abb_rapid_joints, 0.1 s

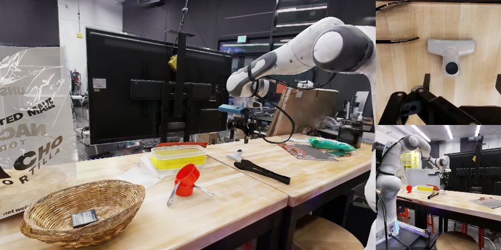R joints -9 15 -9 -100 3 116 73, 604 -185 88, 0 0 -100, 100 -4 0, 88. Camera -22 603 334, 79 -59 -18, -59 -80 6
MoveAbsJ [-8.6,14.7,-9.3,-100.4,2.9,115.6,73.2], vmax, fine, tool0;
g_MoveTo 88.0;

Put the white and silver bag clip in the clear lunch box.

MoveAbsJ [-8.8,14.6,-9.4,-102.1,3.0,117.2,72.9], vmax, fine, tool0;
g_MoveTo 60.2;
